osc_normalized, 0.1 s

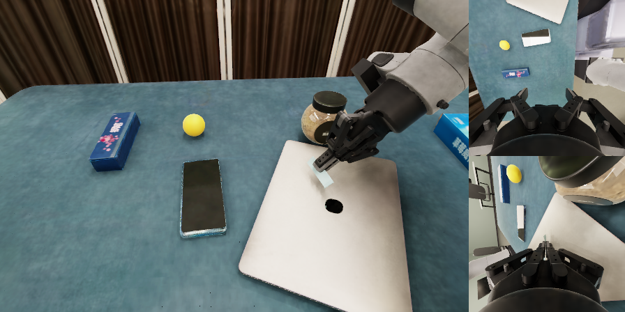R 433 -151 51, -23 68 -70, 24 -66 -71, 2. L 328 253 310, 0 3 -100, -100 -1 0, 85. Camera 110 -21 352, 74 6 -67, 6 -100 -3

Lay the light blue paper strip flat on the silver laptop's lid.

[-0.004, -0.001, -0.002, 0.000, 0.000, 0.000, 1.00, 0.000, 0.000, 0.000, 0.000, 0.000, 0.000, -1.00]
